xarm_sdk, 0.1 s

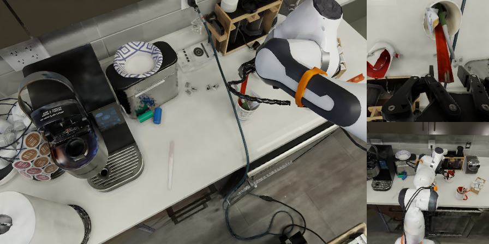R 706 -77 215, 30 11 -95, -8 99 9, 48. Camera 334 342 902, 39 -19 -90, -43 -90 0
arm.set_servo_cartesian([706.1, -77.3, 215.1, 174.5, 18.0, -177.2])
arm.set_gripper_position(466)

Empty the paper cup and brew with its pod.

arm.set_servo_cartesian([709.0, -76.7, 210.5, 174.7, 18.4, -177.2])
arm.set_gripper_position(462)
